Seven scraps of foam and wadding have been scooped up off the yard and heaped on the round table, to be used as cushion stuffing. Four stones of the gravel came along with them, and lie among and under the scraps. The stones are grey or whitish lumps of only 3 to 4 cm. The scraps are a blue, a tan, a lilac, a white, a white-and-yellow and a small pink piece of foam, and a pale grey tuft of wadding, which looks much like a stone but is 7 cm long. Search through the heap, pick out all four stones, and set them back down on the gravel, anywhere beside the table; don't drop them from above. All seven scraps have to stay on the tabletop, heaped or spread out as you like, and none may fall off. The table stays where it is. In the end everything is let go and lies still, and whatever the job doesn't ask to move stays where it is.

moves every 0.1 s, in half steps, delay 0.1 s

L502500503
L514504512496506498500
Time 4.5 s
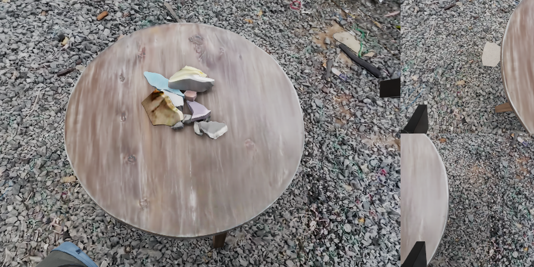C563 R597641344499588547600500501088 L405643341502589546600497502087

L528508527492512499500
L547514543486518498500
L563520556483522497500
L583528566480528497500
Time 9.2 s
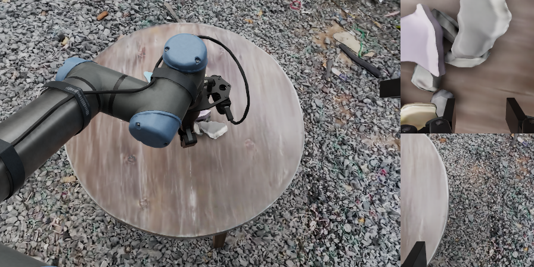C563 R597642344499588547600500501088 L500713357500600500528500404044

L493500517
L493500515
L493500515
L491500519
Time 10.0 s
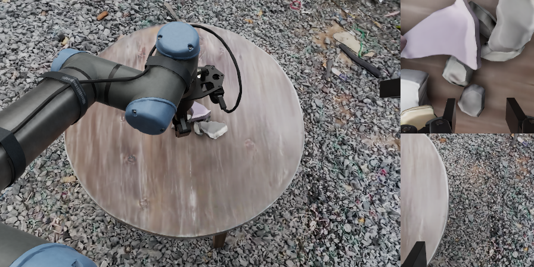C563 R597642344499588547600500501088 L497713363500600500528500404044

L496500508
L496500505
L496500508
L496500508
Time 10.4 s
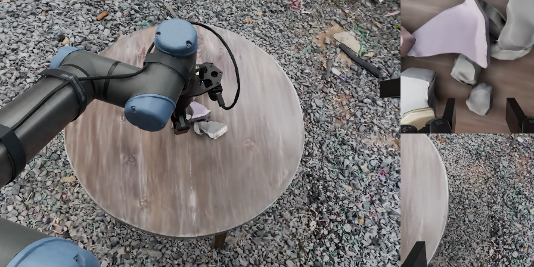C563 R597642344499588547600500501088 L496713365500600500528500404044

L497500510
L497500507
L496500508
L496500505
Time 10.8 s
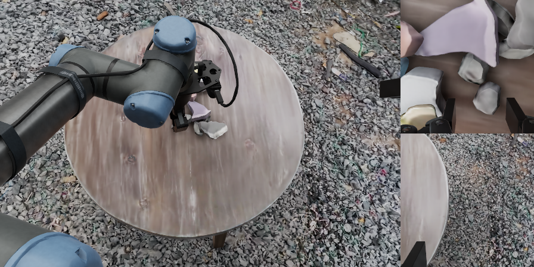C563 R597642344499588547600500501088 L496713367500600500528500404044

L498500504
L502494496
L506488488
L505488489
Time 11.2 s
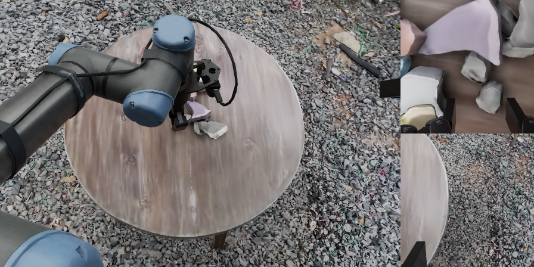C563 R597642344499588547600500501088 L495713367500600500528500404044

L504494495
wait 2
L503506498500504500500
L505512497500506500500
L507518495500508500500
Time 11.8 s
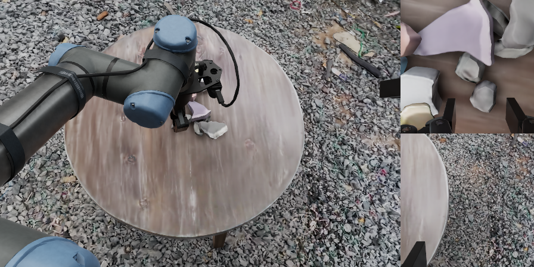C563 R597642344499588547600500501088 L496712366500600500527500404044

L507518495500508500500
L505518497500506500500
L503518498
L502514499500500500460
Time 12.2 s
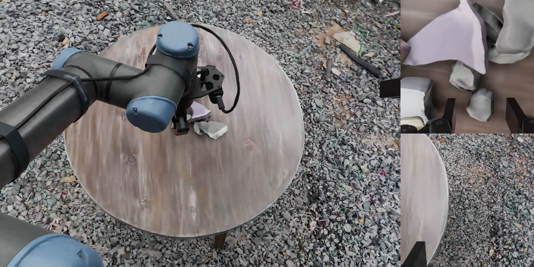C563 R597642344499588547600500501088 L497715365500600500522500403044

L502508499500500500460
L500502497500500500460
L499502498500500500472
L499500498500500500476
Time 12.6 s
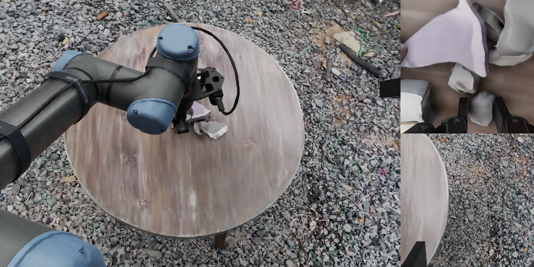C563 R597642344499588547600500501088 L497717365500600500522500403024

L500500500500500500476
L500478500500500500476
L500456500
L486422500
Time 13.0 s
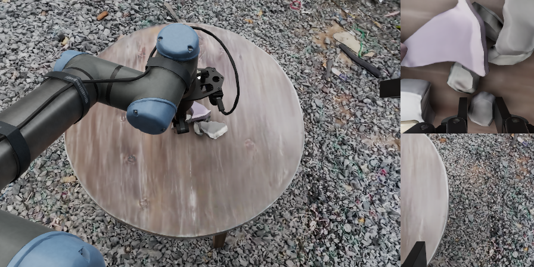C563 R597642344499588547600500501088 L497715365500600500522500403024

L471406501
L438408502
L415420504
L395432503
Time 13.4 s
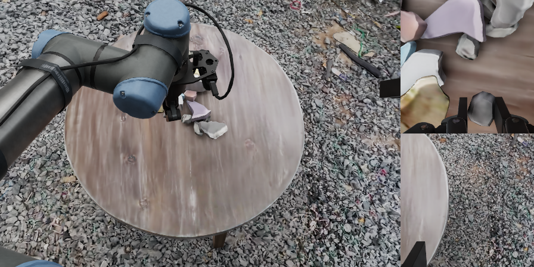C563 R597642344499588547600500501088 L490700365500600500522500403024

L394432501
L395434500
L396434502
L397432504
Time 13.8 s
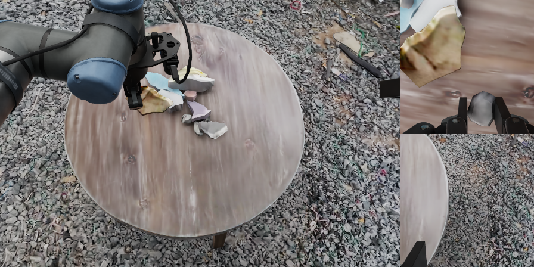C563 R597642344499588547600500501088 L471688365500600500522500403024

L396432505
L396432502
L396432502
L396432502
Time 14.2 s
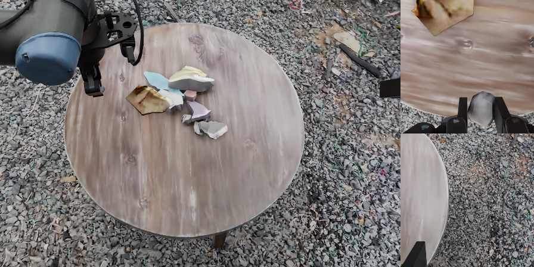C563 R597642344499588547600500501088 L455678366500600500522500403024

L395432503
L396434502
L398434501
L418444501
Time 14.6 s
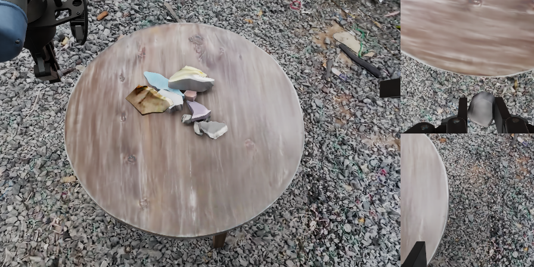C563 R597642344499588547600500501088 L434665366500600500522500403024

L435456502
L467476501
L486490500
hold
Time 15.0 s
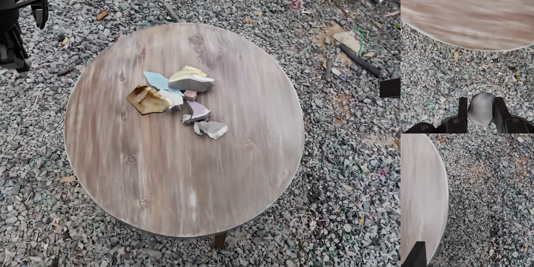C563 R597642344499588547600500501088 L423658366500600500522500403024

hold
L497504507
L489522522
L476550546
L462582571
L450610589
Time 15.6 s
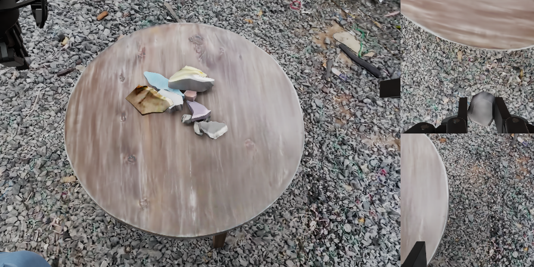C563 R597642344499588547600500501088 L421664372500600500522500403024

L441640600
L430668603
L422696601
L416720593
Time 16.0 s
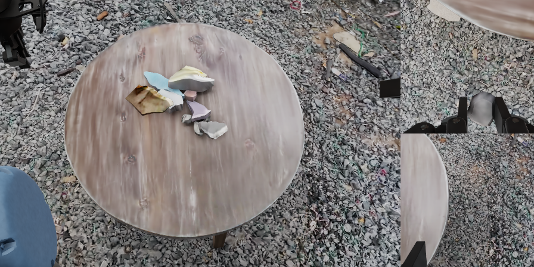C563 R597642344499588547600500501088 L412685387500600501522500403024

L416740579
L418756557
L422768535
L429774511
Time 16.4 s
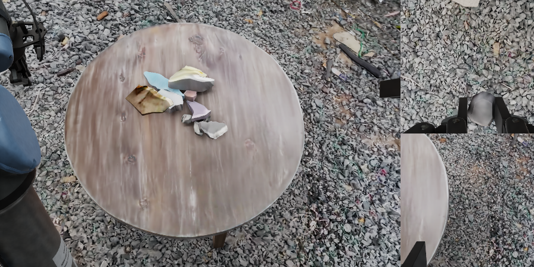C563 R597642344499588547600500501088 L395732403500600501522501403024

L436774486
L449768462
L461756442
L473740424
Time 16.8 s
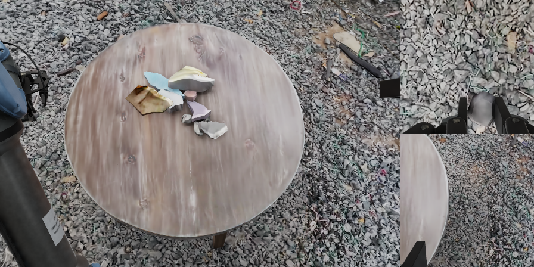C563 R597642344499588547600500501088 L384781400500600501522500403024

L484720411
L494698404
L505672403
L511646404
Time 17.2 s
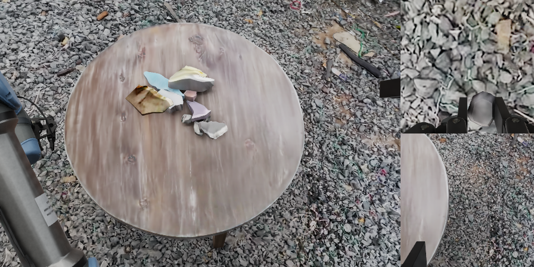C563 R597642344499588547600500501088 L381819385500600500522500403024

L515620414
L514594426
L513566445
L509540464
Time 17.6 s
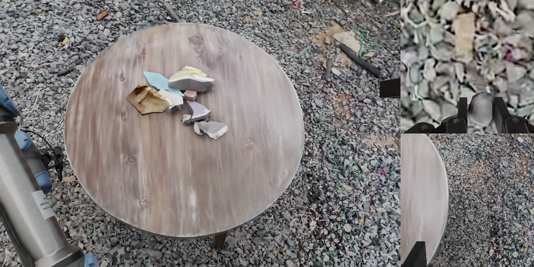C563 R597642344499588547600500501088 L383838372500600500522500403024

L504518485
L501506494
hold
hold
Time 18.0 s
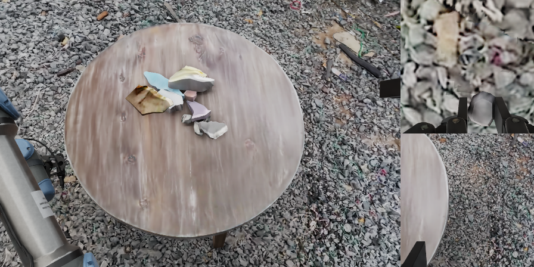C563 R597642344499588547600500501088 L384843368500600500522500403024

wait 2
L502512499
L502522499
L502530499498502501490
L500530500
L500524500
